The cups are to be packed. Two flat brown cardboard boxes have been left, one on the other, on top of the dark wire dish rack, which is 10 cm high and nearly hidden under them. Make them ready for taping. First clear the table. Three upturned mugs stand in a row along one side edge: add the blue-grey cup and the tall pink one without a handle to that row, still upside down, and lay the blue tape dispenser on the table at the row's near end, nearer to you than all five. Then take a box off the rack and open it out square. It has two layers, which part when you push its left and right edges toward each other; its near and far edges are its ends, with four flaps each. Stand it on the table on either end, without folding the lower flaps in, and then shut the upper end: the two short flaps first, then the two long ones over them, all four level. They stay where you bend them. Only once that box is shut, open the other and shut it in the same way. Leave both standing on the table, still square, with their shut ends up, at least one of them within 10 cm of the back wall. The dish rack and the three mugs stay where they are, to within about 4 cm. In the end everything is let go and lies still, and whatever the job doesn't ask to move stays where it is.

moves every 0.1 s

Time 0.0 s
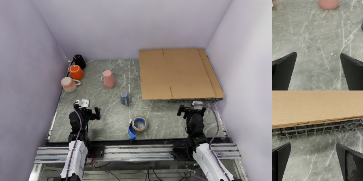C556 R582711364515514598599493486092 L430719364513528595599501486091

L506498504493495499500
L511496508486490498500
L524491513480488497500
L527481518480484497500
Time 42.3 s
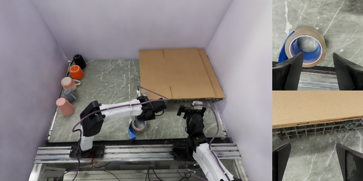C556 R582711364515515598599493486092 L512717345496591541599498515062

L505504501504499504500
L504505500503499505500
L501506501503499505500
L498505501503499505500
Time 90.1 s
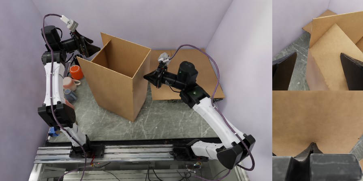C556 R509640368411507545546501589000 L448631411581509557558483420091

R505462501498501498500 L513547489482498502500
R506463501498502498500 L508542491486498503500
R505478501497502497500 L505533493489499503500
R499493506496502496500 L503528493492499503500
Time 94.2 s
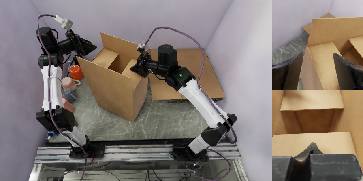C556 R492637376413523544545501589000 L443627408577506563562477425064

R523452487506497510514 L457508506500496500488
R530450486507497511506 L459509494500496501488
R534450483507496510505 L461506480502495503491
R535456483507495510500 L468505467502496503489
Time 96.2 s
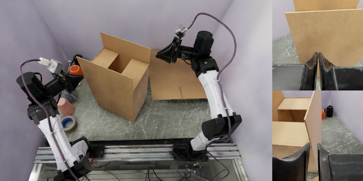C556 R524628391405505532532504595017 L440634360562507578579497438003

R504481523507495505508 L530512490496499500500
R502481523507495505505 L528513493495498499500
R497481523507495505500 L529511494496499500500
R493481521506496505500 L529512494496499500500
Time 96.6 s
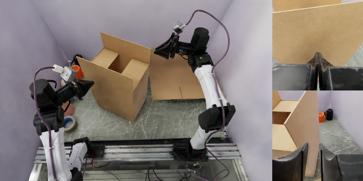C556 R523629400404502528528504596024 L453636353568507573573501432000

R492480518506496504500 L525513497496498499500
R485481515506496504500 L526511497497498499500
R477482511506495504500 L526508498499498499500
R476483506506495504500 L522504501500498499500
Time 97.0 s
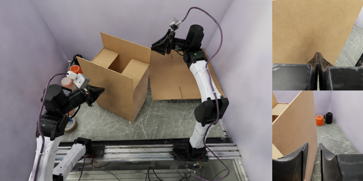C556 R518629407403499524524503597024 L465640347574510566566501425000

R476484505505495504500 L523501501501499499500
R479483504505497504500 L525498501502501498500
R478482505505497504500 L532497497503504497500
R481481494503498504500 L533499511501504497500
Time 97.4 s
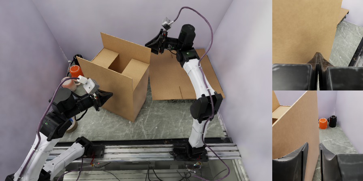C556 R509630408402497519518503598024 L474642342581510558558503419000

R485480485500500503500 L529500530499501498500
R490482478495501502510 L518498535498498498500
R492484475491502500510 L512498529498497498500
R493487470487502499523 L506492514500498497500
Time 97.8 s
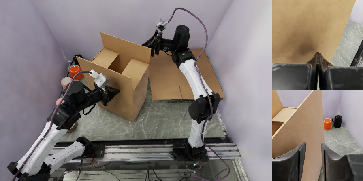C556 R504631405401498517517509598035 L480646350580515558559502419000

R493491468485502497516 L503486504502499495500
R494499469484502497528 L502485504503499495500
R494507471483502496517 L502487505502499495500
R494517473482501496528 L501476504500499497500
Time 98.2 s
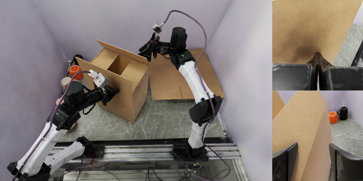C556 R501635400402505520521522595066 L480644349580512558559502419000

R494522475482500496517 L499466501498499499500
R498521480486500497519 L498454498
R501516484489500497508 L498455497498500501500
R503505487494500498505 L498474496496500503500
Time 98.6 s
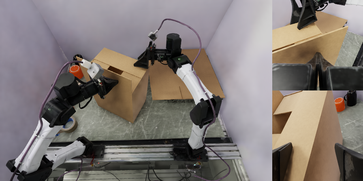C556 R499645396403513518522536591087 L480627350581505559559503419000

R503497488 L501488502495500504500
R503498489499500499500 L504496508494500505500
R502496485499500499483 L511505521493500507500
R500494483499499499483 L516511531493500509500
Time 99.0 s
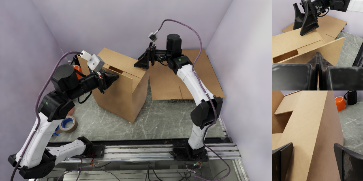C556 R499645395403513519522536590077 L482622353580508559559502419000

R500495485499499499487 L513514525494500508500
R502497490 L512521525494500509500
R503497492 L510525524494500509500
R503497492 L505516515497501507500
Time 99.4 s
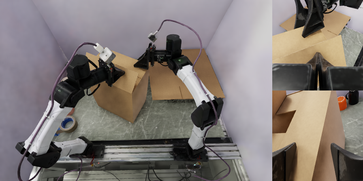C556 R499644393403514518522536590071 L487627362579517559559499420000

R503497492 L504520514497501508500
R503497492 L503523511497501508500
R502497493 L503524510497501508500
R501497494 L503524508497501507500
